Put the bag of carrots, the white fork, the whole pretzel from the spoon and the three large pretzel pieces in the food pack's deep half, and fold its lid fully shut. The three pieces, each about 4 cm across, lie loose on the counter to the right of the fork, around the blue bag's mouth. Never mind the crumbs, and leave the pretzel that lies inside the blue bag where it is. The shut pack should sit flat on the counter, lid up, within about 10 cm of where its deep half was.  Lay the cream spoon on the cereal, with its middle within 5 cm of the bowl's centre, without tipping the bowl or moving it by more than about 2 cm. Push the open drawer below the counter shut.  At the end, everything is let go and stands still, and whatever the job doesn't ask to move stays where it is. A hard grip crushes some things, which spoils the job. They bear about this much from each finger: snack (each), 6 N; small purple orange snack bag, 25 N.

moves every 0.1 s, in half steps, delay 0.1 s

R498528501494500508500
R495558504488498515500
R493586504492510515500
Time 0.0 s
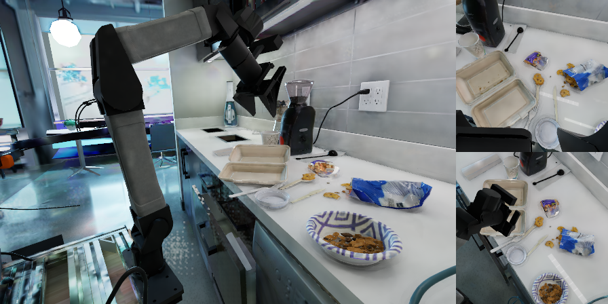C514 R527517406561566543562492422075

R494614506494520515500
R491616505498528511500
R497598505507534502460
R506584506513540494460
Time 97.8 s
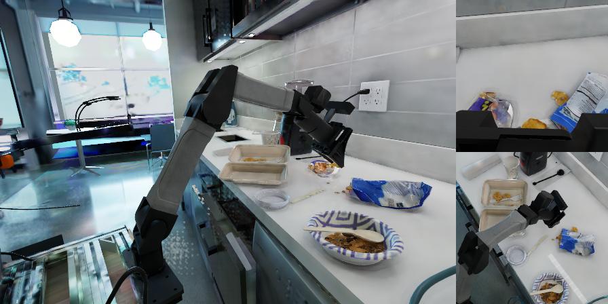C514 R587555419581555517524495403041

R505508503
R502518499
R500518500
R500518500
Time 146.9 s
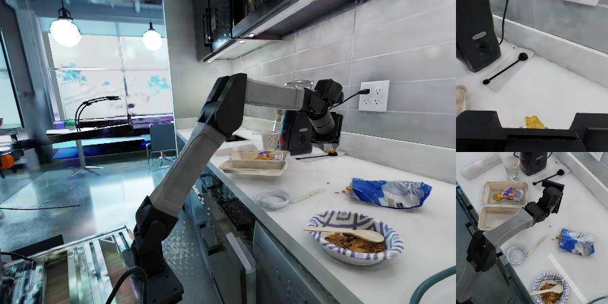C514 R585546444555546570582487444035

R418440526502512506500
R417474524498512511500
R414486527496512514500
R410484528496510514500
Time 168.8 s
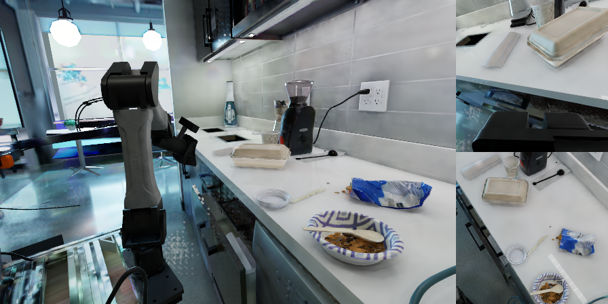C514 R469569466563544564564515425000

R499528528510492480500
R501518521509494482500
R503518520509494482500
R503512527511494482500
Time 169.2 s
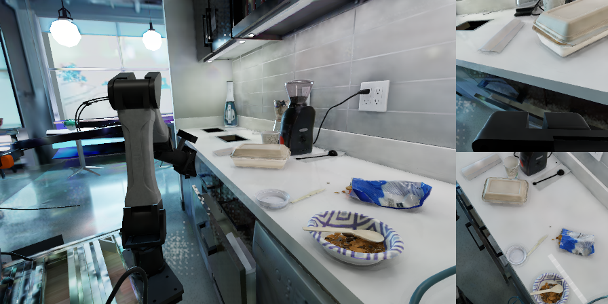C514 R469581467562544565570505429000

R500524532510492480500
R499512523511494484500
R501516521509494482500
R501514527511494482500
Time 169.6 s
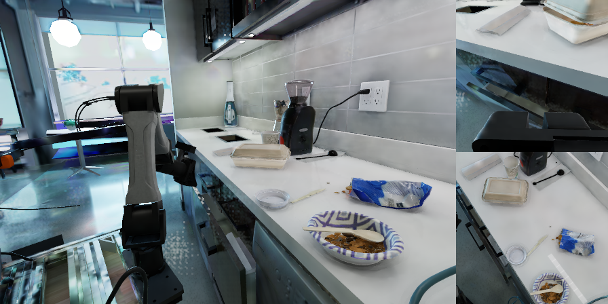C514 R468592468562543566574496433000

R501528534510492480500
R501512527511494484500
R502510525515496489500
R501506529520500491500
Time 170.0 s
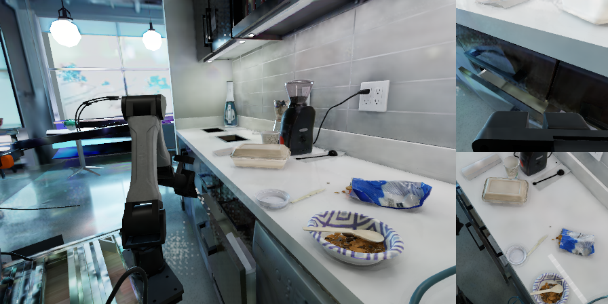C514 R468604469561542567577486438000

R501524529521500493500
R501514523517502494500
R502512525520502497500
R501508534525504498500
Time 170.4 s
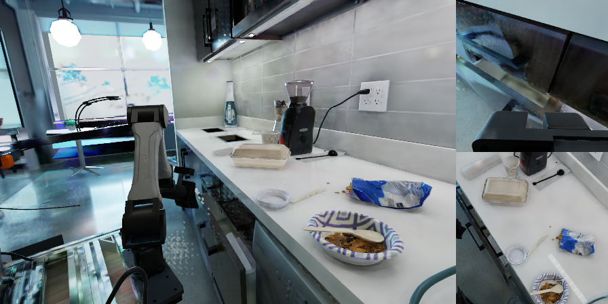C514 R468615468561543567578483440000

R499522536527504499500
R501508534523504499500
R504502543525504500500
R507490557532504500500
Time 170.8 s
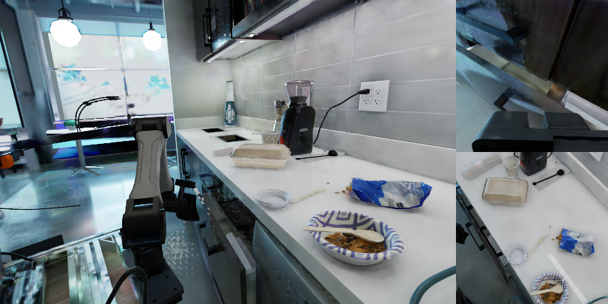C514 R469628466561544566578481440000

R510494560532504500500
R510492549527504499500
R513484546525504500500
R515474552526504502500
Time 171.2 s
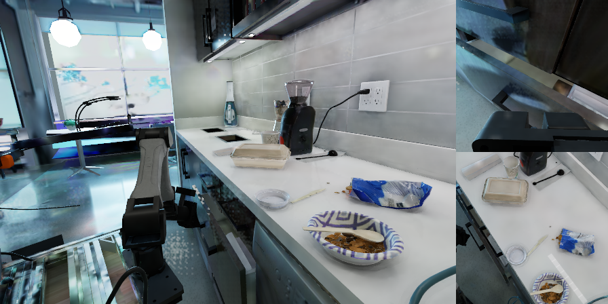C514 R469636467561542567578482440000

R514470554526504502500
R513470551524502502500
R509470546523502501500
R506470544522502501500
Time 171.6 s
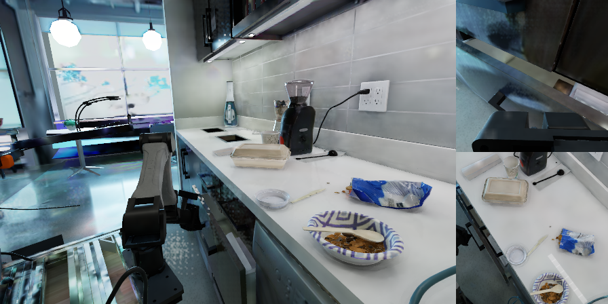C514 R471639469562541567578484439000

R506470544522502501500
R509468546522502501500
R509468546522502501500
R508462544522502501500
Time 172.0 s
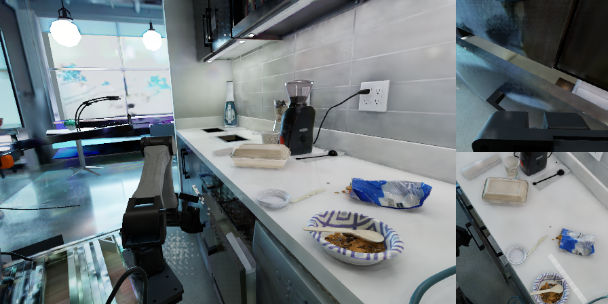C514 R472642469562541568578484439000

R506458542522502501500
R504454543522502501500
R504454543522502501500
R503454541519502500500
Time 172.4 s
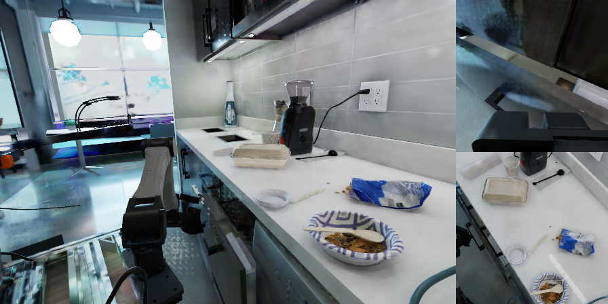C514 R472642469561540568578484439000

R503454541519502500500
R504458537517502501500
R503464528515502499500
R503472520511500501500
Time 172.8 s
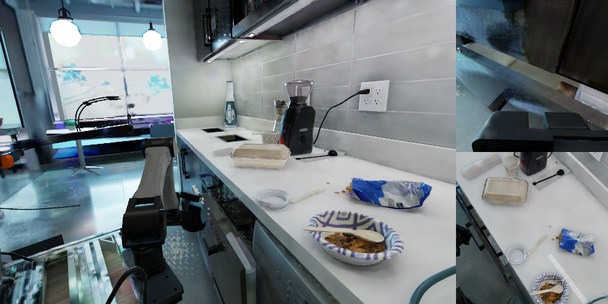C514 R472640472562537570577488438000

R501476515506500500500
R499480511
R499482509
R499486509
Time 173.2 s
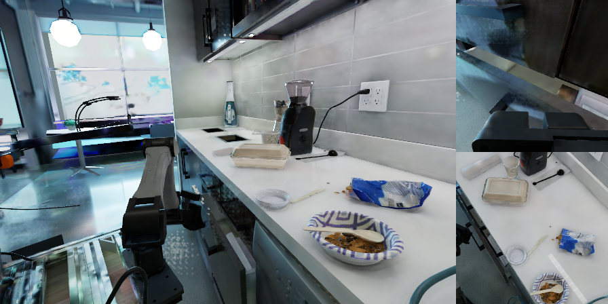C514 R472638474562535571577489438000

R499492503
hold
R501506496
R501506496
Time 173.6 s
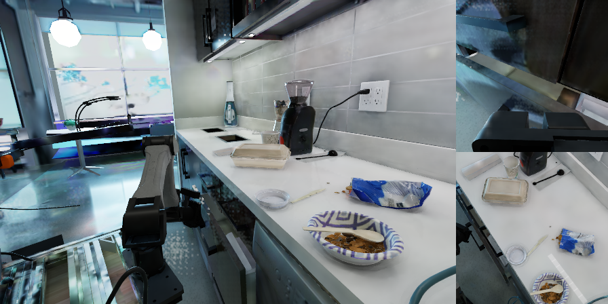C514 R472636475562534571577490437000

R501506496
R501506496
R501506496
R501506496
R501504496
R501504496
R499504496
R499502498
hold
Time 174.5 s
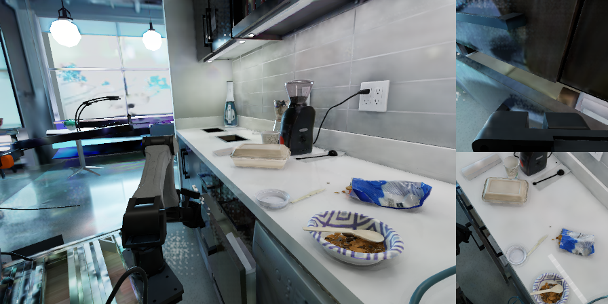C514 R472637474562535571577490438000

R507502502
R514502504
R522500508
R522500509
R520500514
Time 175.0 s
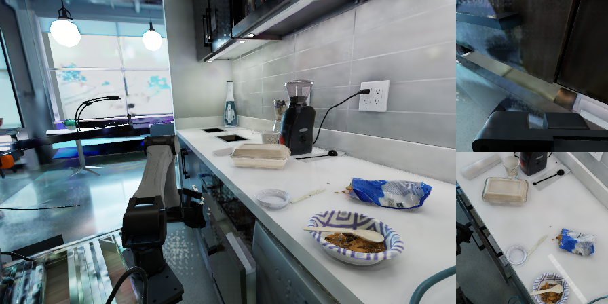C514 R476637474563535570577489437000

R516500516
R516502516
R517504513
R517504513
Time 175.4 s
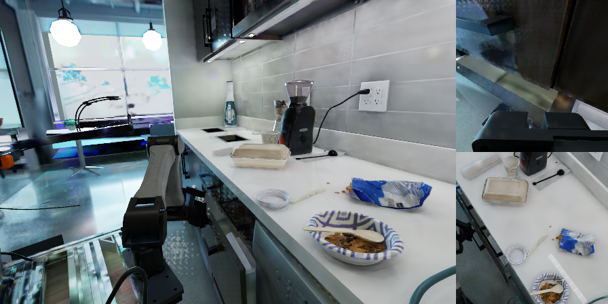C514 R478636476562535570577489437000

R524504515
R533504516
R542502518
R549500519504504499500
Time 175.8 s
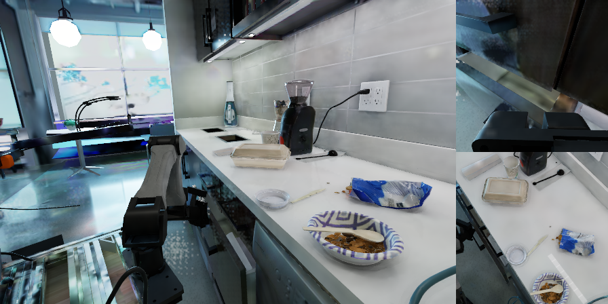C514 R479637477559537571579489440000

R555500519506506498500
R553500520506506498500
R548500518508506497500
R541500516508506497500
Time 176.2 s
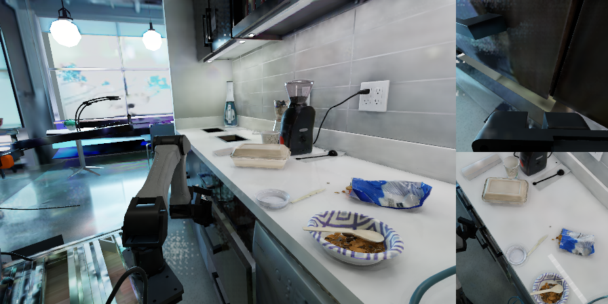C514 R484637479559538571579489440000

R536500513508506497500
R532502513508506497500
R531504511508504497500
R532504513508504497500
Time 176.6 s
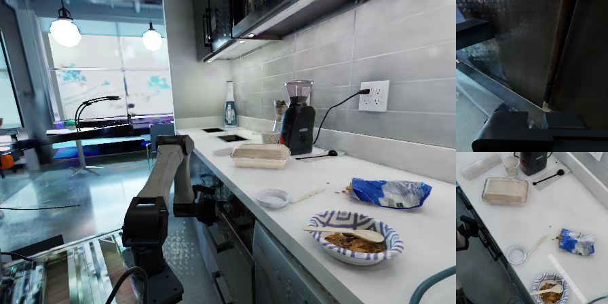C514 R487637480560538571579489439000

R534504514508504497500
R537504515508506497500
R537504515508506497500
R532504513508506497500
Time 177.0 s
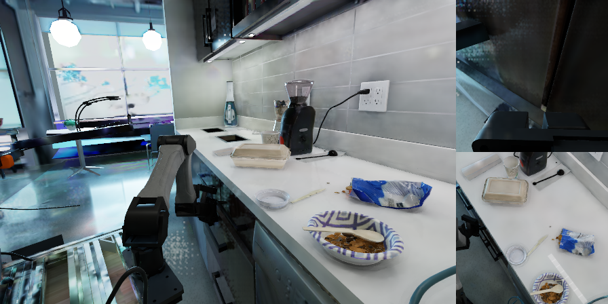C514 R489637481560538570579489439000

R527504512509504497500
R522504509509504497500
R517506507509504497500
R517506507509504497500
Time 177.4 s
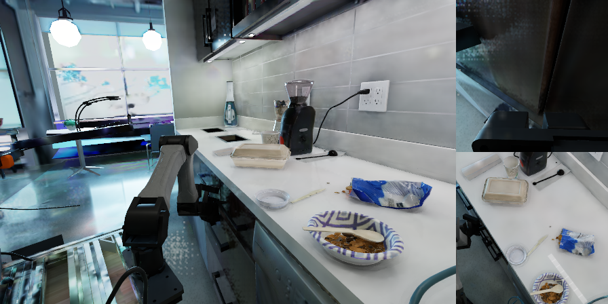C514 R490637481560538570579489439000

R517506507509504497500
R516504505508504497500
R500500500500500500500
R500500500
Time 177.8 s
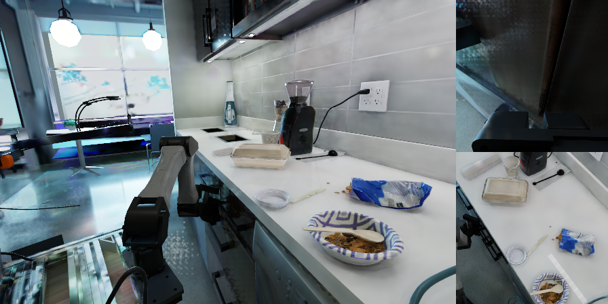C514 R490637482560537571579489439000

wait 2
R482498491
R463496485
R446492476500500500524
R435490469500502500524
R433488470501500502520
R449478481
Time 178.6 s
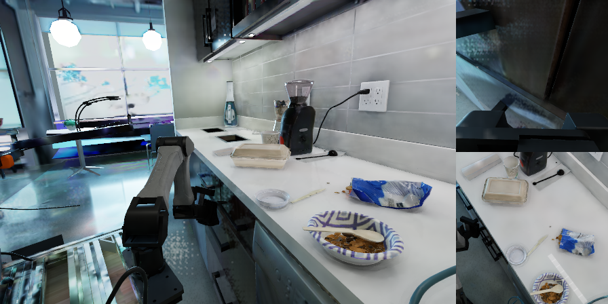C514 R483639478559539571580486441025

R465470489507504502540
R470466493509506501540
R470466493509504503537
R466470493508502504515
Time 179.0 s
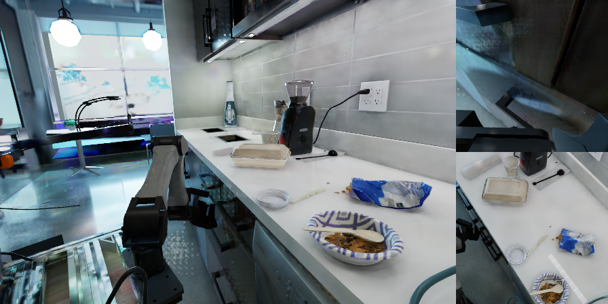C514 R480638476560538570579486440071

R468472492506502504500
R470474491505502503500
R470474491505502503500
R473478490
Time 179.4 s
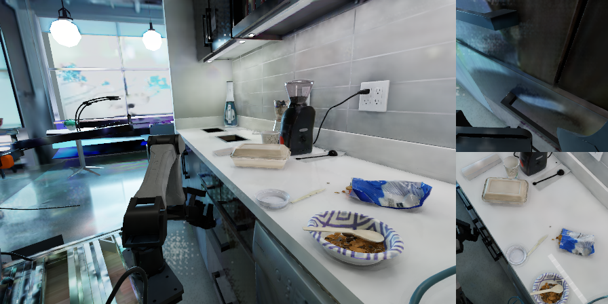C514 R477637476560538571579487440074

R478480491
R485480492
R487480494
R485480494
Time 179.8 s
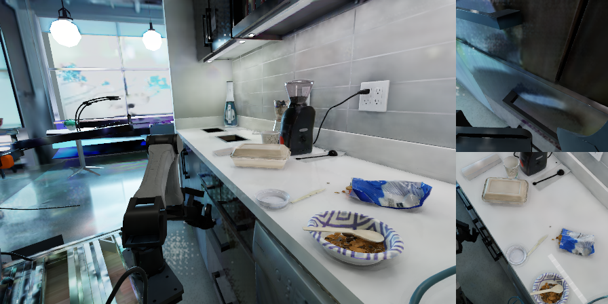C514 R476637475560538570579487440074

R485480494
R487482498
R492488501
R497498499
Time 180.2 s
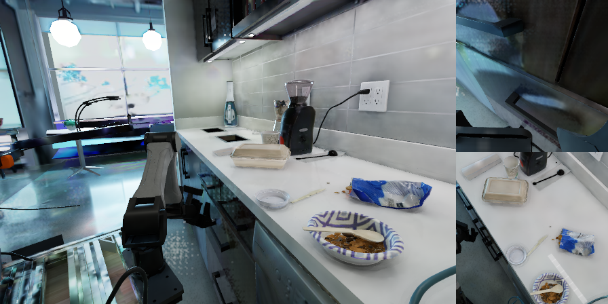C514 R474634475560537571579489439074

R501504496
R500506494
R501506496
R501506496
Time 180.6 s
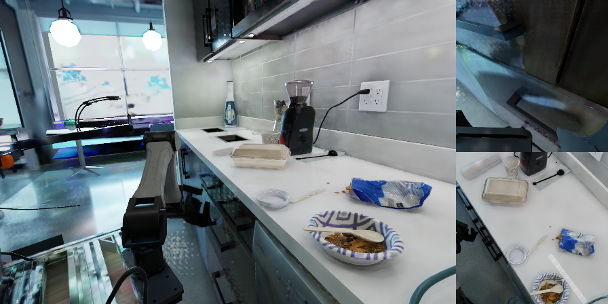C514 R474634475560537571579489439074

R499504498
R501504497
R501504497
R499504498
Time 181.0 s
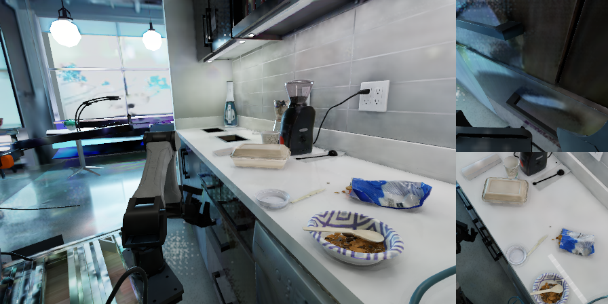C514 R474634475560537571579489439074

R499504498
R501504497
R499504498
hold
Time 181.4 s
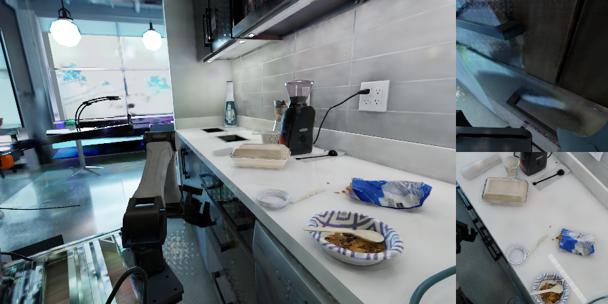C514 R474634475560537571578489439074

hold
R499504498
hold
hold
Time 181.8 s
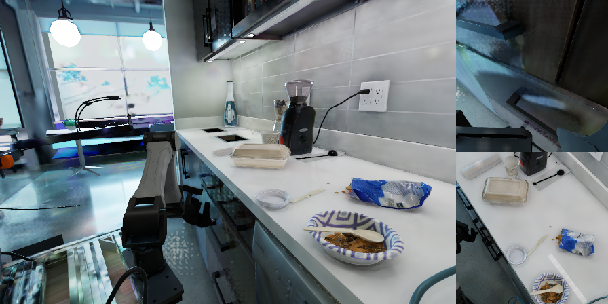C514 R474634475560537571578489439074

done
